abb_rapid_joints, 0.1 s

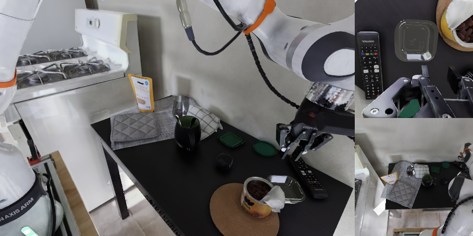R joints -28 38 -2 -84 4 115 -80, 599 -323 141, -9 11 -99, -74 66 14, 35. Camera 112 -426 507, 54 65 -54, 77 -64 0
MoveAbsJ [-27.9,37.8,-2.0,-84.4,4.4,115.4,-80.5], vmax, fine, tool0;
g_MoveTo 34.9;

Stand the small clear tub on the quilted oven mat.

MoveAbsJ [-30.5,57.6,-2.5,-54.4,4.2,101.5,-80.4], vmax, fine, tool0;
g_MoveTo 35.3;
